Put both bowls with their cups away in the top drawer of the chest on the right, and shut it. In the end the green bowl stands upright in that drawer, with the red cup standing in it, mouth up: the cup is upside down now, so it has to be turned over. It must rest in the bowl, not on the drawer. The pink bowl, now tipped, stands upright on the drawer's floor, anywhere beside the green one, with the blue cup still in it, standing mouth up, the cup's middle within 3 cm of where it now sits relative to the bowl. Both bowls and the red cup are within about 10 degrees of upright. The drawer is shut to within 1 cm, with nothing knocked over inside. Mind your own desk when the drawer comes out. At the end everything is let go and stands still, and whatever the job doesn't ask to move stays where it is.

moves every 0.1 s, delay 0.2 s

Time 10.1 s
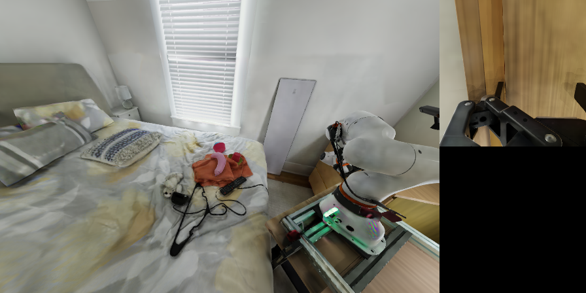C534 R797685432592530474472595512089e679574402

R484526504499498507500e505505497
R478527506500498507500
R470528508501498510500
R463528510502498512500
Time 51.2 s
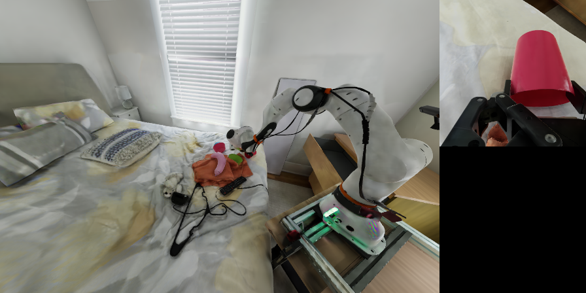C534 R570670471555575537556500417072e606537397

R499446495484499521490
R499445492484498523490
R494455486484498523490
R490466482484497523490
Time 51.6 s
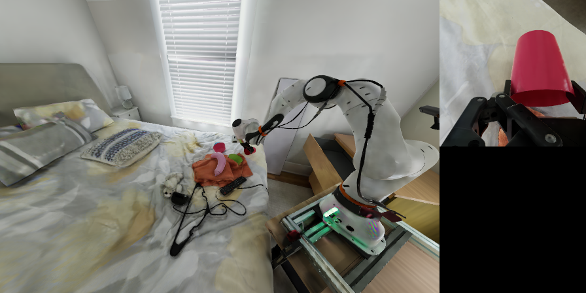C534 R568661472539588528555502417072e617529398

R487475480484497522490
R484480481484497523490
R483482482484497523490
R482482484484497524490
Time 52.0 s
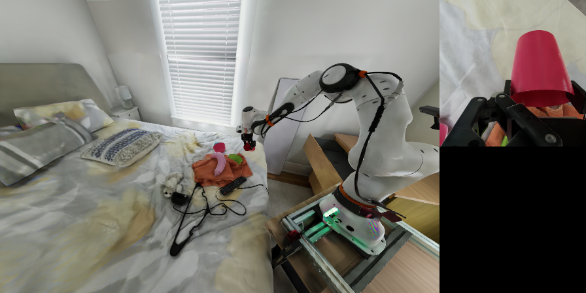C534 R565652469517597515555503417072e630521398

R481482486484498524490
R479483487484498525490
R477485488484498526490
R476486488485498526490e536519510
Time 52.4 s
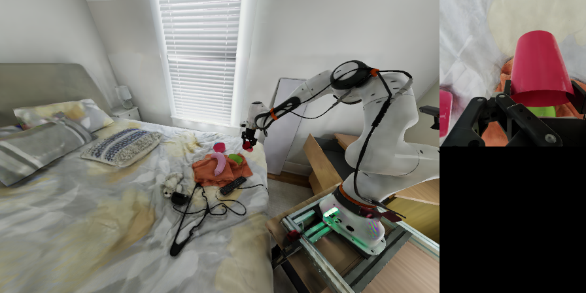C534 R561647465495600500555503416072e641521399

R475486489485498527490e536524510
R474486489485498527490
R471490488485498527490
R468495486485498528490
